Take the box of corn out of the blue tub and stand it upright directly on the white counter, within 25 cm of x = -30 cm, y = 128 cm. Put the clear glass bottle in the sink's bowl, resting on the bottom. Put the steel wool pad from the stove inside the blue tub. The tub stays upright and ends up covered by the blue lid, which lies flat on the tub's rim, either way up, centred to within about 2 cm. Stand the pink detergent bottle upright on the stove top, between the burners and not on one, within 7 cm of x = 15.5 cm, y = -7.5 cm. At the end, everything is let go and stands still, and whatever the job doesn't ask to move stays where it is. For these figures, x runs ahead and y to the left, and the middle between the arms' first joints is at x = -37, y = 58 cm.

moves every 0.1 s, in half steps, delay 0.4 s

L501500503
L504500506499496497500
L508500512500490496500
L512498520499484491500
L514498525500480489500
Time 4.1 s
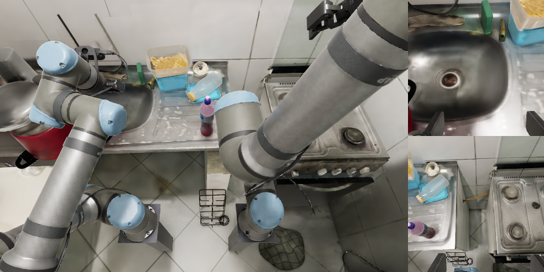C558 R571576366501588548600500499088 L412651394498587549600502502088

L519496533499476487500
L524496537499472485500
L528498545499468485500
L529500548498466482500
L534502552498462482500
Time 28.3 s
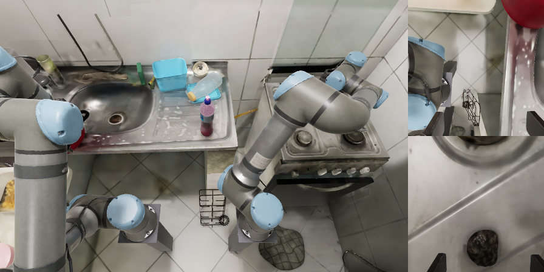C558 R659732441500600500550500586088 L400643339500600507492493599088

R503522497
R503512497500502500460
R503504499500502500460
R501500498500502500460
R503498499500500500460
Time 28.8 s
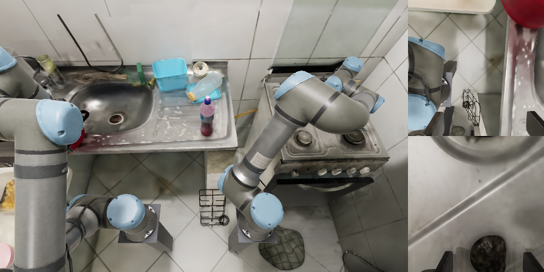C558 R658738439500600500553500585076 L400643339500600507492493599088

R503498499500500500460
R503498499500500500465
R503498499500500500465
R502498501500500500465
hold
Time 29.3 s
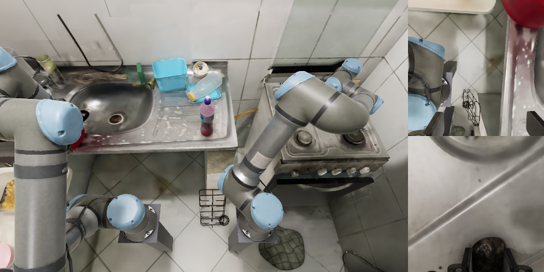C558 R659740439500600500554500584036 L400643339500600507492493599088

hold
hold
hold
R498490499
R500478500
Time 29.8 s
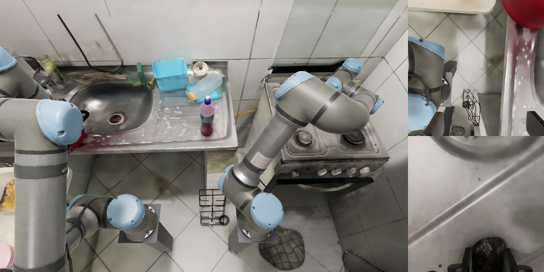C558 R659739439500600500553500585036 L400643339500600507492493599088

R500466500
R502462501
R500462500
R500462500
R502464501
R502470501
R502482501
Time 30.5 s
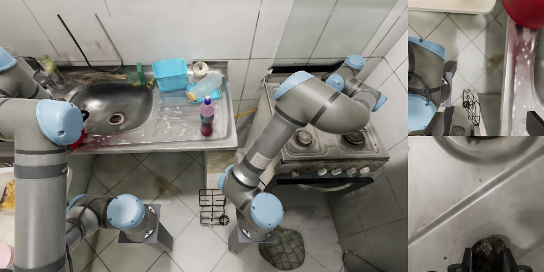C558 R659735439499600500553500585036 L400643339500600507492493599088

R500490500
R500496500
R500496500
hold
hold
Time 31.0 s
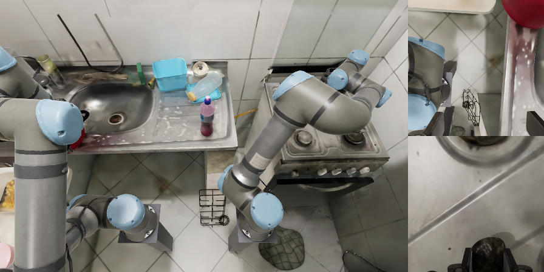C558 R659729439499600500553500585036 L400643339500600507492493599088

hold
R490496509500496500490
R463486535501484498490
R419472571501464496490
R371456606505446493490
R324444627505428491490
R278432639508416490490
R236422638508404490490
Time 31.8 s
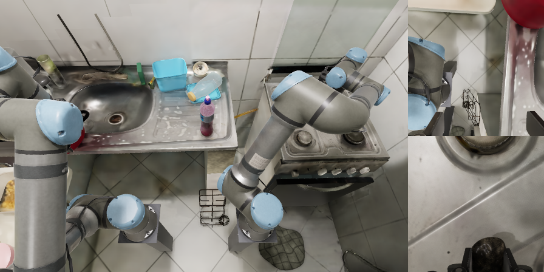C558 R655727442500600500548500588036 L400643339500600507492493599088

R321448585505438493490
R297442575505432493490
R250432570508418490490
R275440560507428492490
R271438537507428492490
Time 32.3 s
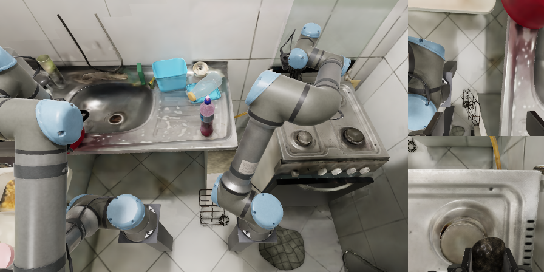C558 R615714469505600506495494600036 L400643339500600507492493599088

R230426521508416490490
R261438514506426490490
R270438490508430490490
R248432468509422488490
R277440471507432492490
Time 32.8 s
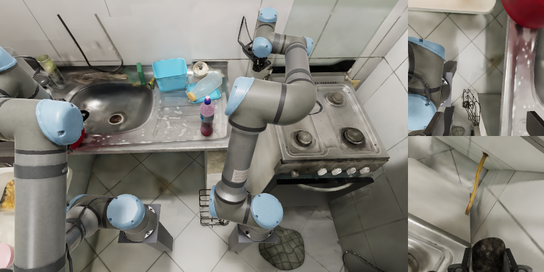C558 R561699483505599515438491578036 L400643339500600507492493599088

R301444455507440492490
R294444439509436493490
R240428412513420490490
R296440416512434492490
R350454429508452495490
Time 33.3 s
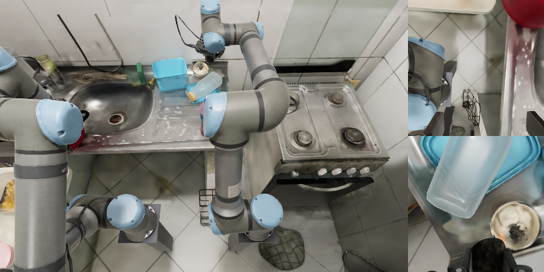C558 R506685480501597523405494529036 L400643339500600507492493599088

R411472453503470497490
R460486480501488498490
R490496494
R498504499
R498504499
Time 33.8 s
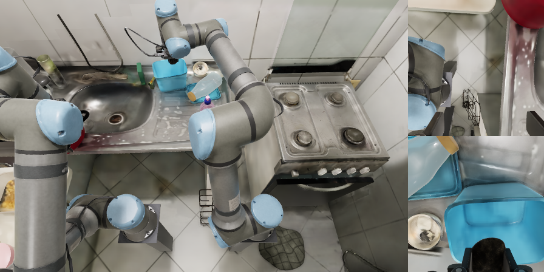C558 R464673464494595530402499482036 L400643339500600507492493599088

R498504499
hold
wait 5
R495542513490500498490
R484636535467498491490
R482720547445498487490
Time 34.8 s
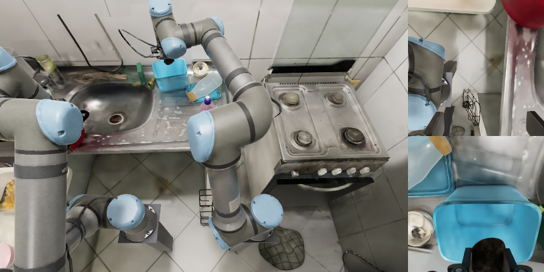C558 R459671462493595530403500477036 L400643339500600507492493599088

R488706536447500488490
R498610516472502494490
R500528504492500499490
hold
R502496501
hold
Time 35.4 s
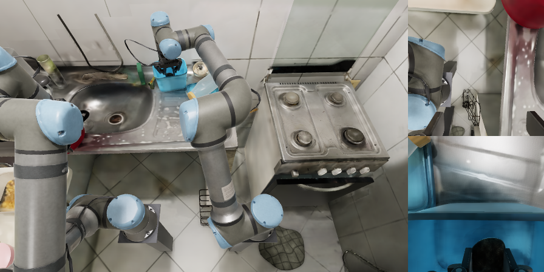C558 R456704468500600501403500477036 L400643339500600507492493599088

hold
R502506501
R502512501
R500516500
R500516500
R500514500
R500514500
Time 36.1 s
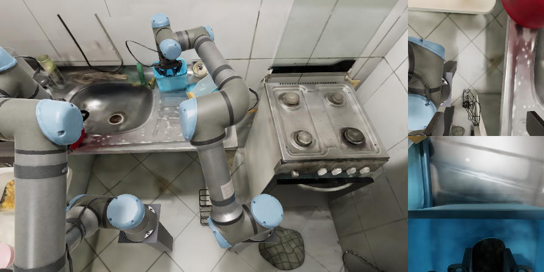C558 R456706468500600499403500477036 L400643339500600507492493599088

R500514500
R500510500
R500506500500500500514
R500502500500500500513
R500502500500500500513
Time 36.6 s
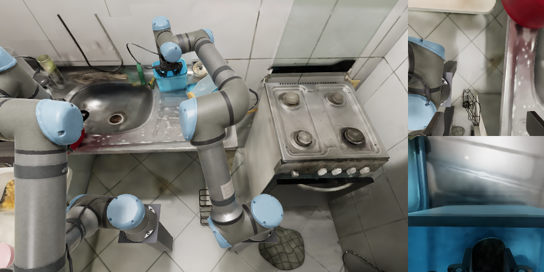C558 R456709468500600499403500477036 L400643339500600507492493599088

R500502500500500500507
hold
hold
hold
hold
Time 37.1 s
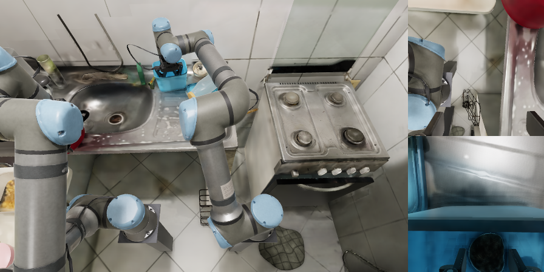C558 R456710468500600500403500477048 L400643339500600507492493599088

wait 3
R500488500
R500476500
R500466500
R500476500
R500484500
R500492500
R500494500
R499494502
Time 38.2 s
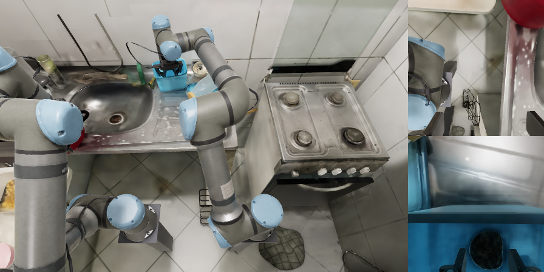C558 R456707468500600499403500477048 L400643339500600507492493599088

R499494502
R500494500
hold
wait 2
R499424497510500502500
R502258477532500506500
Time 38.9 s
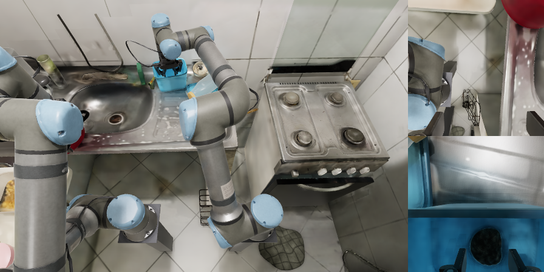C558 R456706469500600500403500477048 L400643339500600507492493599088

R502274479529500507500
R510212446538500508500
R514266441529500507500
R514304448526500506500
R504448484507500503500
hold
